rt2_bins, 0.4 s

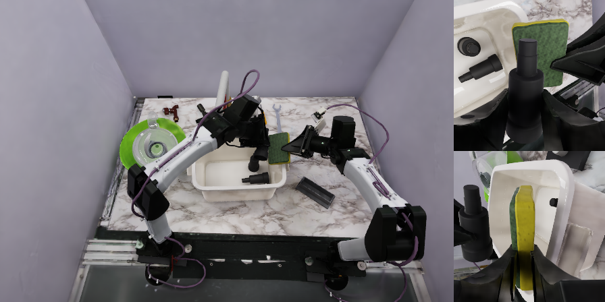R 332 -111 228, 42 84 -35, 26 -48 -84, 13. L 320 -23 269, 47 -54 -70, -18 -83 52, 37. Camera -162 30 974, 53 8 -85, 10 -99 -3

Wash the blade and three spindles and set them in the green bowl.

0 129 136 134 127 126 131 255 128 128 128 128 128 127 255
